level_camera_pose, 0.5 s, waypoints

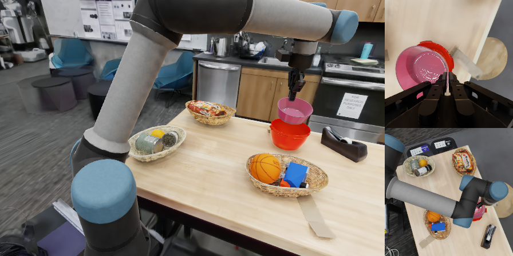R 378 285 786, 0 100 0, 12 0 99, 4. Camera 467, 1 48 88, 100 -2 0
R595571447500600500512500599004

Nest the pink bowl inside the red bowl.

R596578447500600500514500599000
